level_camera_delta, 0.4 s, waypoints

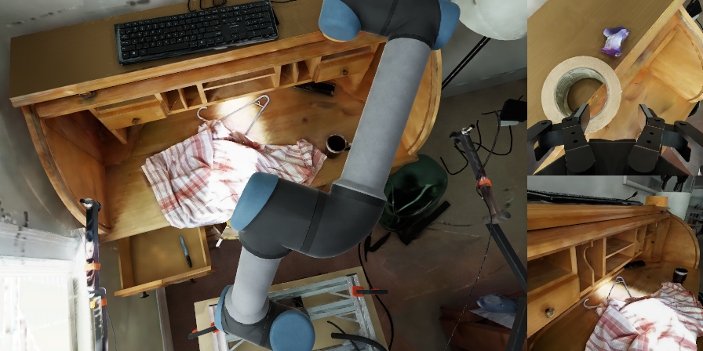R 239 576 638, 25 90 35, 81 0 -59, 56. Camera 1260, 0 94 33, 100 0 0

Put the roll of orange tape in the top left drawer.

R522554530499498499501
